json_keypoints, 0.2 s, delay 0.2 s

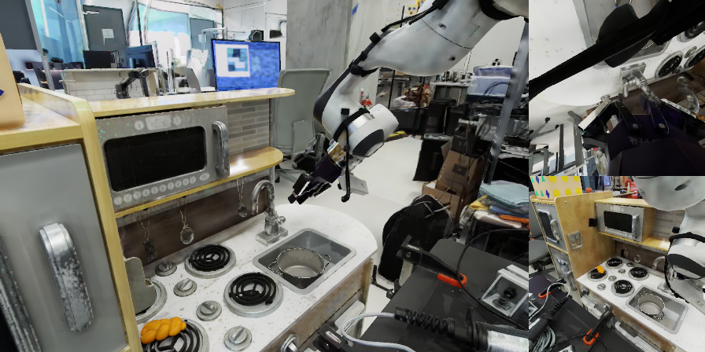R 724 -232 112, 54 35 -77, -4 92 39, 44. Camera 206 381 489, 68 -64 -35, -68 -73 0
{"arm": {"points": [660.0, -274.4, 204.6, 725.7, -262.0, 99.9, 722.8, -202.7, 124.8]}}

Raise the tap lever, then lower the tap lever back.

{"arm": {"points": [688.3, -285.6, 163.6, 769.9, -261.3, 73.2, 759.7, -204.8, 102.0]}}
